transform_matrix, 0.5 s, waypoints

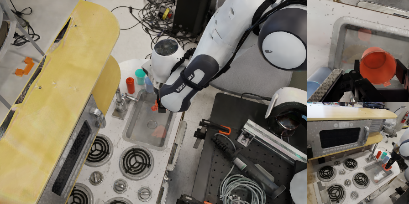R 536 -190 148, -2 0 -100, -26 96 0, 58. Camera 397 305 1090, 16 -46 -88, -94 -34 0
matrix: -0.964 -0.264 -0.016 0.536 -0.264 0.965 0.000 -0.190 0.016 0.004 -1.000 0.148; gripper: 0.058

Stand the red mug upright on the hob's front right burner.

matrix: -1.000 0.025 0.000 0.553 0.025 1.000 -0.003 0.003 0.000 -0.003 -1.000 0.154; gripper: 0.017
